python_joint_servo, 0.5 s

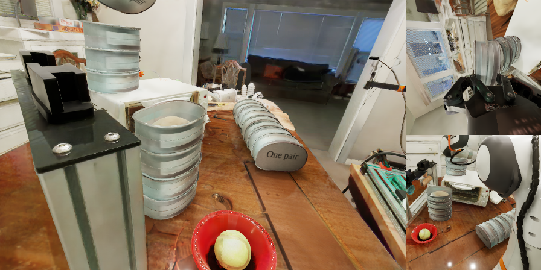R joints 8 13 -1 -104 6 179 -89, 807 91 480, 86 9 -49, -50 8 -86, 56. Camera 443 549 363, 29 -85 -44, -92 -37 10
arm.servo_j([0.143, 0.230, -0.019, -1.816, 0.113, 3.125, -1.546])
arm.gripper.move(0.056)

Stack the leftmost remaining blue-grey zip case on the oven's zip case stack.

arm.servo_j([0.035, 0.440, 0.097, -1.731, 0.079, 3.376, -1.681])
arm.gripper.move(0.016)
